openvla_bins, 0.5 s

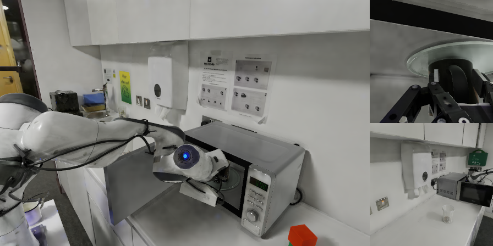R 124 229 823, 36 40 84, -87 -19 46, 49. Camera 577, 2 -95 -32

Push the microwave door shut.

94 74 63 133 146 130 139
